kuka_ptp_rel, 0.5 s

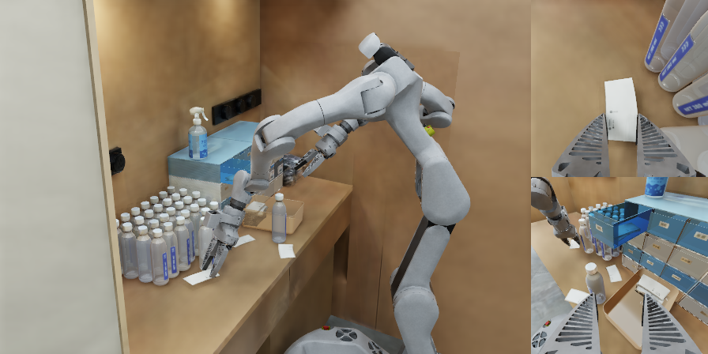R joints -117 -5 44 -151 11 -29 52, 260 -302 262, 67 36 -65, 48 -88 0, 77. L joints -25 21 128 -87 -159 -38 55, 541 179 49, 36 30 -88, 64 -77 0, 51. Camera 124 1776 991, 13 -93 -34, -99 -14 0

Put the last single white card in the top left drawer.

R: GRIP(76.3)
L: PTP_REL {A1 -12.73, A2 7.78, A3 3.39, A4 -19.33, A5 2.46, A6 2.41, A7 3.53}
L: GRIP(47.7)
